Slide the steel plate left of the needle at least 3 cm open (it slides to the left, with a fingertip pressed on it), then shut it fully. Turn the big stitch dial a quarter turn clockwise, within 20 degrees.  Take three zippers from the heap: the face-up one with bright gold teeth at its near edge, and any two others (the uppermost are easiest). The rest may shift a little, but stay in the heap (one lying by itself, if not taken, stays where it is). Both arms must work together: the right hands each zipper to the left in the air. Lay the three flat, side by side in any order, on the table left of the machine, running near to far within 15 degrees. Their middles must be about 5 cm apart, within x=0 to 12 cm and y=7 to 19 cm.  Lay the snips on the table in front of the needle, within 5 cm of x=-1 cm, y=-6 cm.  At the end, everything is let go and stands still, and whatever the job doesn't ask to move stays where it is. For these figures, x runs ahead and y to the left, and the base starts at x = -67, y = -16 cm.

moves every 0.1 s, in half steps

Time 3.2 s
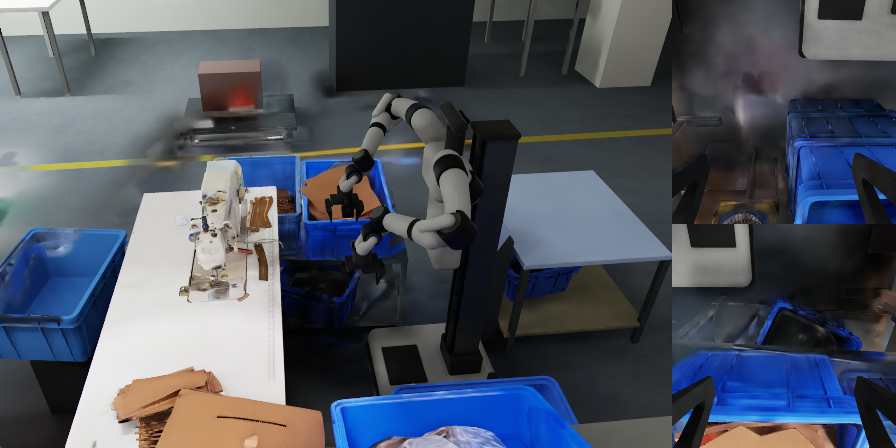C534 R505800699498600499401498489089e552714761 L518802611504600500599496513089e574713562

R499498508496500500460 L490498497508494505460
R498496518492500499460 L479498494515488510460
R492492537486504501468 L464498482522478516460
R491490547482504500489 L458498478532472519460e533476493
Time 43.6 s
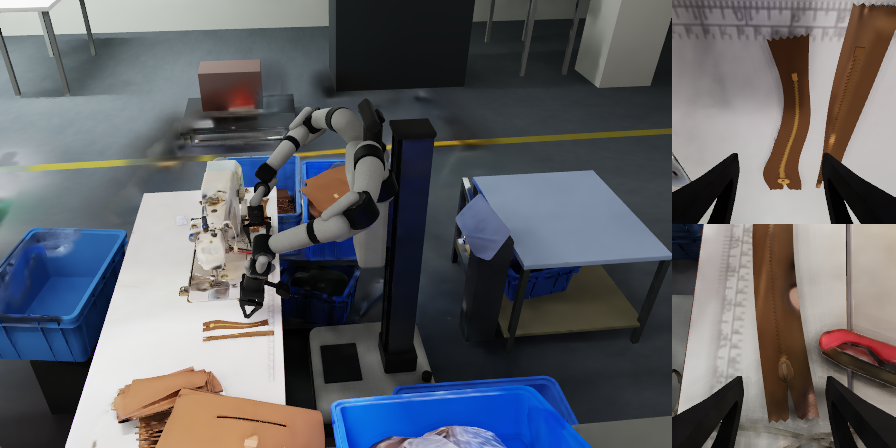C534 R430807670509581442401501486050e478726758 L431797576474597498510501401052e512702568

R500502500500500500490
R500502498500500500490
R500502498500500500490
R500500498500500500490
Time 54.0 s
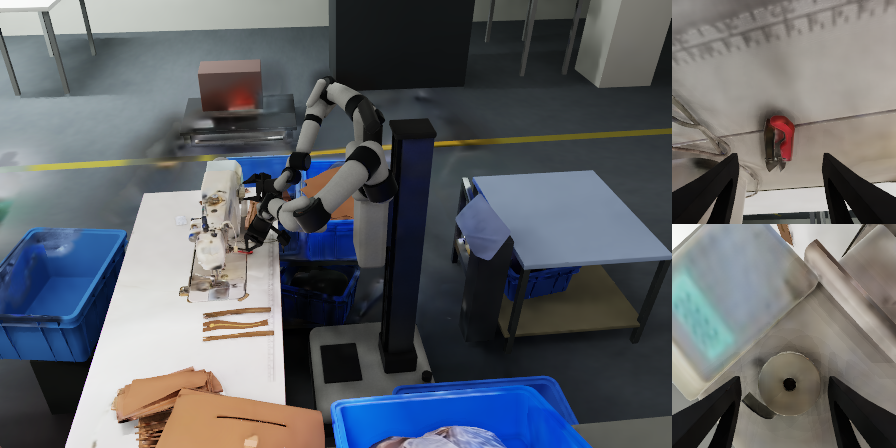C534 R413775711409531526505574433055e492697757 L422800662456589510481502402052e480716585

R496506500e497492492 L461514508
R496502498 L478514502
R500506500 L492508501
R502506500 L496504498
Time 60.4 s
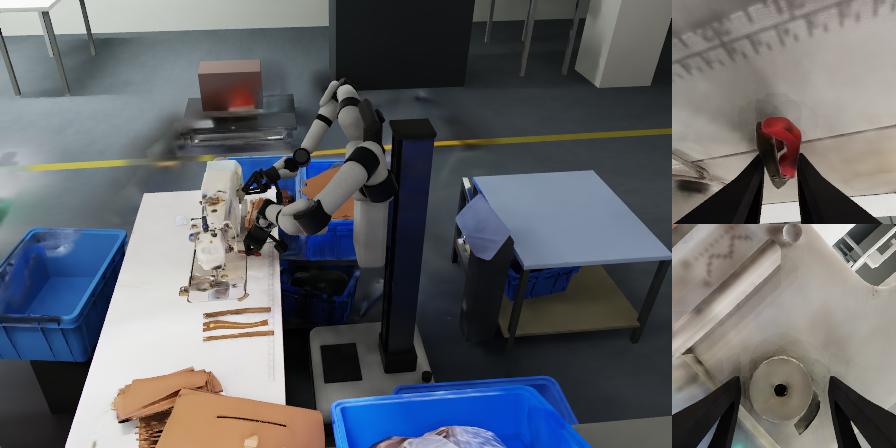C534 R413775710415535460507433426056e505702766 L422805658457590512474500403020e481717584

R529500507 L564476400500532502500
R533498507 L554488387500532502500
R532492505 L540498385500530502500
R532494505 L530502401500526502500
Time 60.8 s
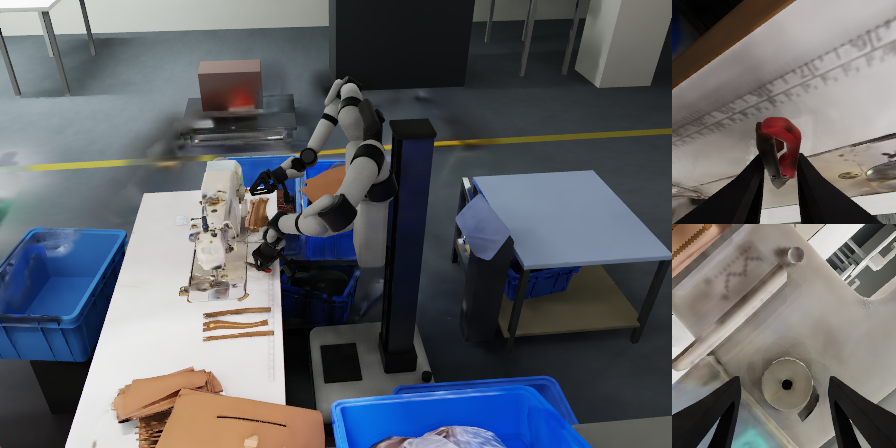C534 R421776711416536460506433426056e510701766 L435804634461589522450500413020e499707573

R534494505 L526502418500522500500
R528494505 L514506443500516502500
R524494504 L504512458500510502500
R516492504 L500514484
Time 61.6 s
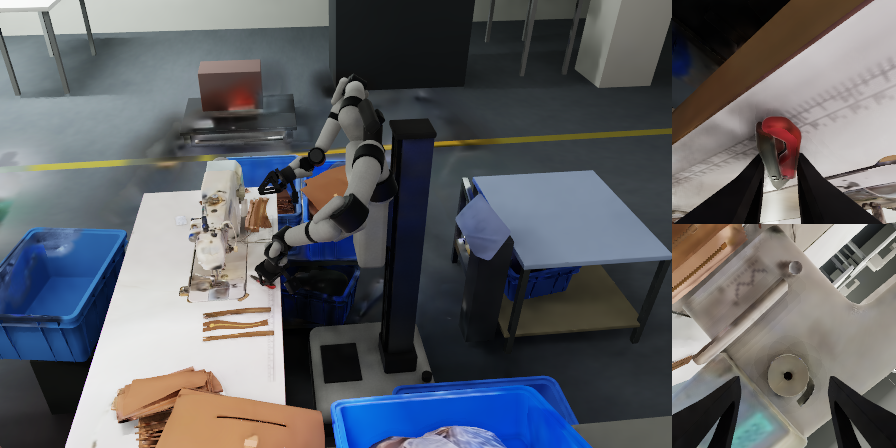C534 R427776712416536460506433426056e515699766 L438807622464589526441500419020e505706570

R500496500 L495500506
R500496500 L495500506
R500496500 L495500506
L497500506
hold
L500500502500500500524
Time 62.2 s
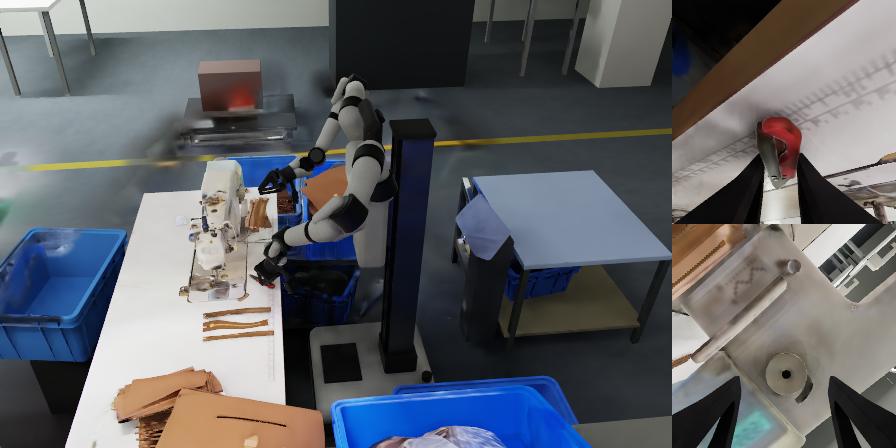C534 R427776712415536460506433426056e515698766 L438807622463589526441499419024e505706570

L500500502500500500524
L502500504500500500515
L507502509
L511492507
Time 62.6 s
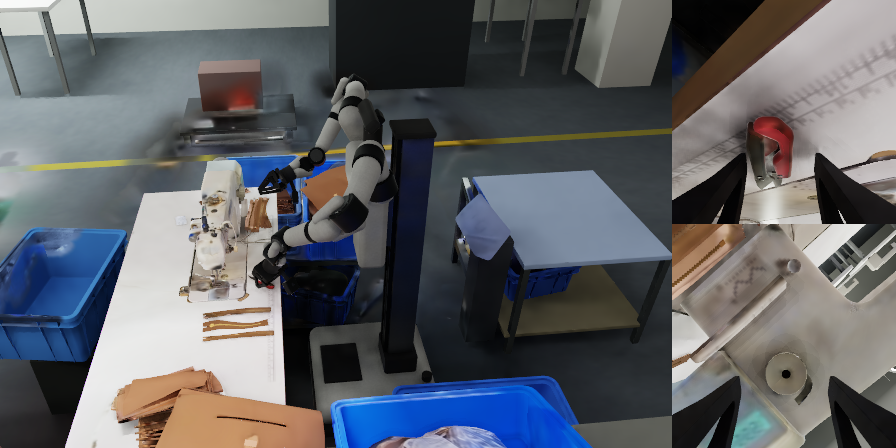C534 R427776712415536460506433426056e515698766 L437807621462589525441498419042e505706570

L516482506
L517458490
L517440474
L517438476
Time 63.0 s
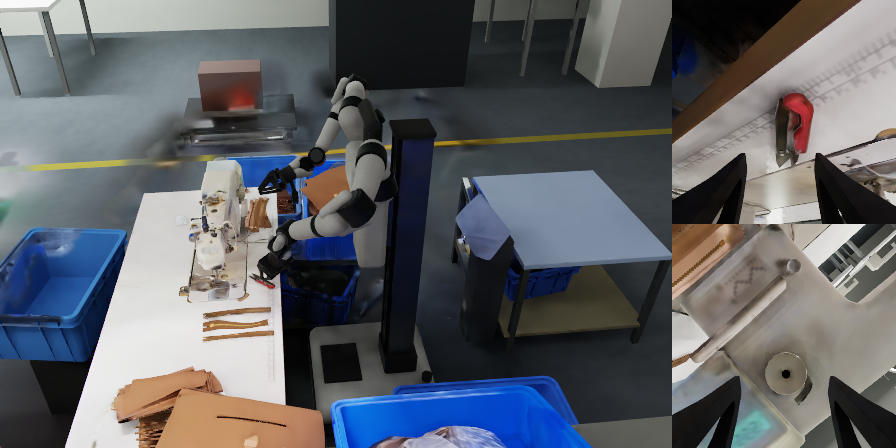C534 R427776712415536460506433426056e515698766 L441801622464589527440500420042e510702570

L516446478
L512460483
L505470486
L503484490
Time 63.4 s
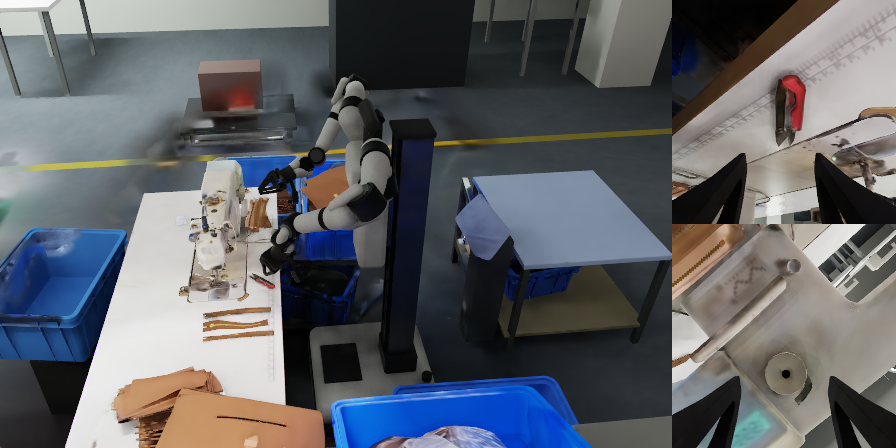C534 R427776712415536460506433426056e515698766 L444793620463589527440499420042e516697570

L501490492
L501494494
L499494494
L499494494
L499496494
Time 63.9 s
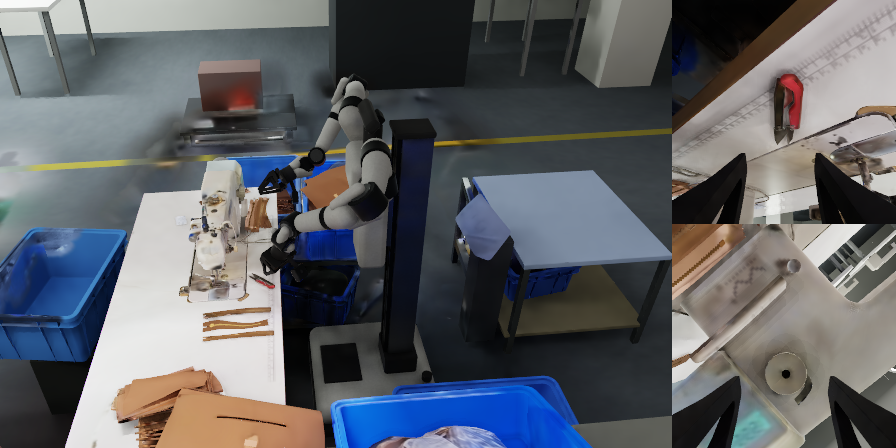C534 R427776712415536460506433426056e515698766 L444793619463589526441499419042e517697570

L500498496
hold
hold
hold
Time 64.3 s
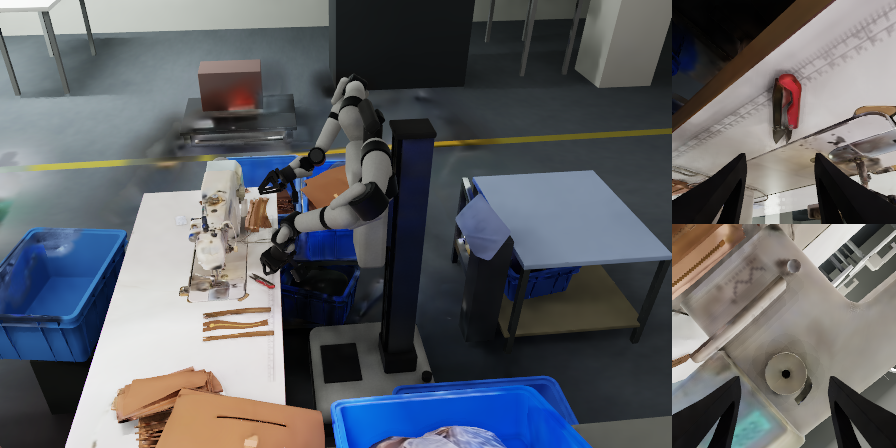C534 R427776712415536460506433426056e515698766 L444793619463589526441499419042e517697570

hold
hold
hold
hold
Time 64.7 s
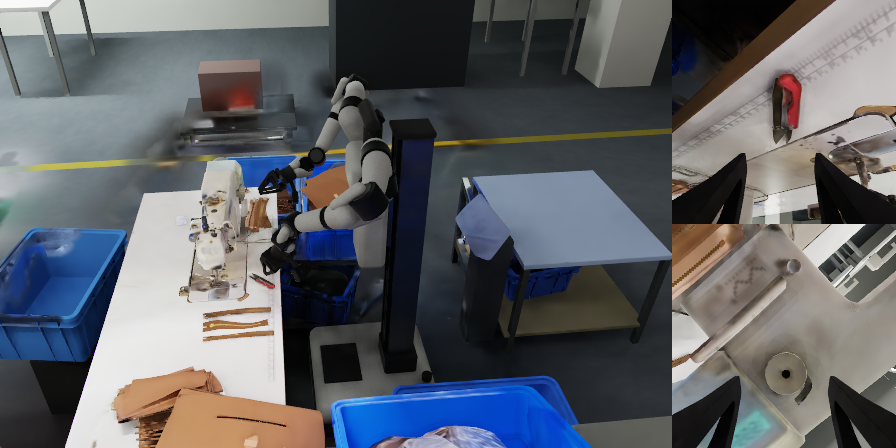C534 R427776712415536460506433426056e515698766 L444793619463589526441499419042e517697570

hold
hold
hold
hold
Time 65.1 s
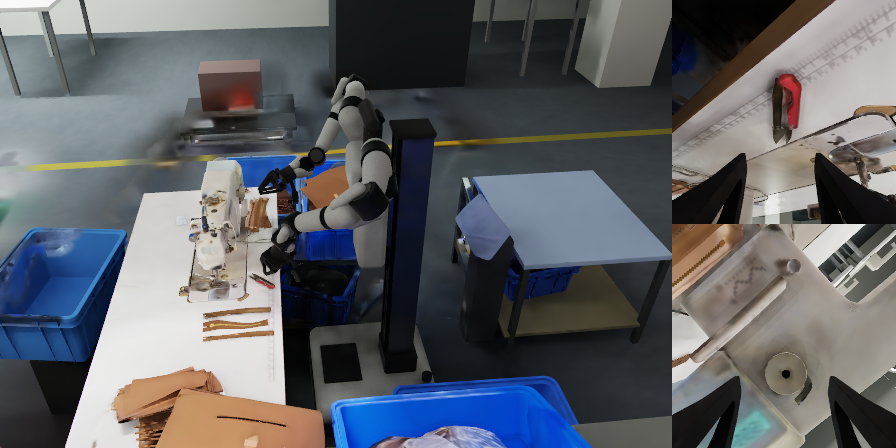C534 R427776712415536460506433426056e515698766 L444793619463589526441499419042e517697570

hold
hold
hold
hold
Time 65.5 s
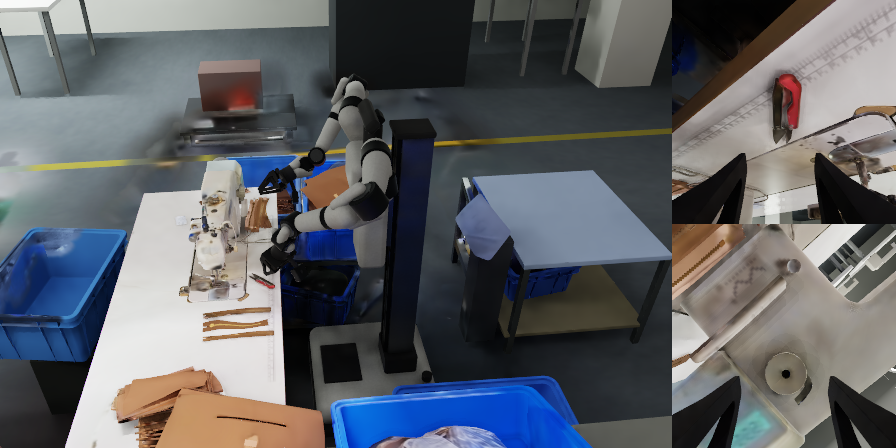C534 R427776712415536460506433426056e515698766 L444793619463589526441499419042e517697570

done
